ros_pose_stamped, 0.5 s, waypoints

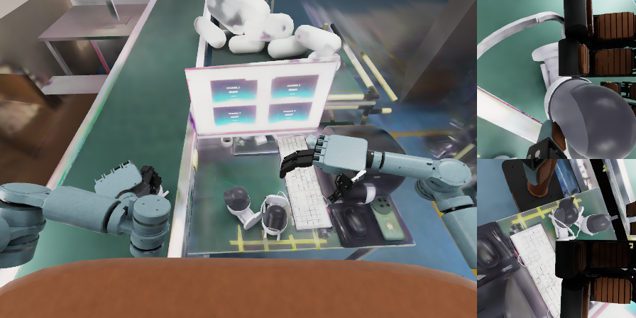R 392 -197 270, -17 -2 -99, -72 -69 14, 123, tips -78 -50 122, -114 -187 106, -91 -203 100, -14 -81 60, 5 -91 52. L 414 297 208, -1 -22 -98, 49 85 -20, 68, tips -71 71 109, -89 154 115, -64 162 113, -12 82 61, 8 91 52. Base. Camera 62 3 803, 62 2 -79, 1 -100 -1
right_pose: {position: {x: 0.3919, y: -0.1970, z: 0.2703}, orientation: {x: 0.915, y: -0.394, z: -0.074, w: 0.042}}
right_gripper: {position: 0.1232}
right_thumb: {thumb_x: -0.0778, thumb_y: -0.0499, thumb_z: 0.1217}
right_index: {index_x: -0.1140, index_y: -0.1867, index_z: 0.1064}
right_middle: {middle_x: -0.0915, middle_y: -0.2027, middle_z: 0.0996}
right_ring: {ring_x: -0.0140, ring_y: -0.0807, ring_z: 0.0600}
right_little: {little_x: 0.0055, little_y: -0.0912, little_z: 0.0515}
left_pose: {position: {x: 0.4142, y: 0.2970, z: 0.2082}, orientation: {x: 0.251, y: 0.962, z: -0.108, w: 0.025}}
left_gripper: {position: 0.0677}
left_thumb: {thumb_x: -0.0710, thumb_y: 0.0708, thumb_z: 0.1095}
left_index: {index_x: -0.0890, index_y: 0.1541, index_z: 0.1154}
left_middle: {middle_x: -0.0636, middle_y: 0.1620, middle_z: 0.1133}
left_ring: {ring_x: -0.0121, ring_y: 0.0824, ring_z: 0.0609}
left_little: {little_x: 0.0083, little_y: 0.0913, little_z: 0.0518}
base: {forward: 0.0000, left: 0.0000, turn_left: 0.000}

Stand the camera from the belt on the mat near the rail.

right_pose: {position: {x: 0.3919, y: -0.1970, z: 0.2705}, orientation: {x: 0.915, y: -0.394, z: -0.074, w: 0.042}}
right_gripper: {position: 0.1231}
right_thumb: {thumb_x: -0.0774, thumb_y: -0.0505, thumb_z: 0.1215}
right_index: {index_x: -0.1140, index_y: -0.1866, index_z: 0.1064}
right_middle: {middle_x: -0.0914, middle_y: -0.2026, middle_z: 0.0997}
right_ring: {ring_x: -0.0140, ring_y: -0.0806, ring_z: 0.0599}
right_little: {little_x: 0.0055, little_y: -0.0913, little_z: 0.0519}
left_pose: {position: {x: 0.4117, y: 0.2922, z: 0.2241}, orientation: {x: 0.378, y: 0.919, z: -0.113, w: 0.008}}
left_gripper: {position: 0.0204}
left_thumb: {thumb_x: -0.0707, thumb_y: 0.0707, thumb_z: 0.1094}
left_index: {index_x: -0.0888, index_y: 0.1538, index_z: 0.1154}
left_ring: {ring_x: -0.0121, ring_y: 0.0824, ring_z: 0.0610}
left_little: {little_x: 0.0083, little_y: 0.0913, little_z: 0.0519}
